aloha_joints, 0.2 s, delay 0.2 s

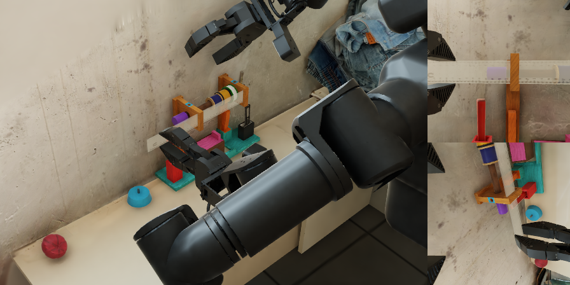R joints -87 -33 81 -105 32 -10 58, 523 107 306, 52 53 -67, -17 83 53, 108. L joints -35 65 -82 -143 -12 81 41, 468 237 179, 100 6 3, 3 1 -100, 33. Camera -318 775 904, 60 -51 -61, -65 -76 0
[-0.607, 1.131, -1.433, -2.500, -0.209, 1.417, 0.723, 0.31, -1.526, -0.584, 1.405, -1.833, 0.560, -0.172, 1.006, 1.00]

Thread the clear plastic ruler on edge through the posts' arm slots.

[-0.672, 0.999, -1.505, -2.494, -0.232, 1.547, 0.695, 0.24, -1.526, -0.584, 1.405, -1.833, 0.560, -0.172, 1.006, 1.00]
